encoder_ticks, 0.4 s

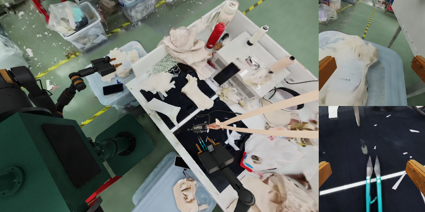R joints 151 -47 29 64 -68 67 -71, 535 -350 502, 18 71 -68, 97 -23 1, 72. L joints -61 -98 110 -145 25 50 -23, 434 422 498, 94 0 -35, 11 -95 28, 72. Camera 368 -141 1228, 14 17 -98, 79 -62 0
3764,1517,2372,2778,1277,2805,1235,72,1352,928,3296,394,2328,2613,1788,72

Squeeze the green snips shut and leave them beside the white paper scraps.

3790,1514,2344,2748,1277,2829,1219,72,1352,928,3296,394,2328,2613,1788,72
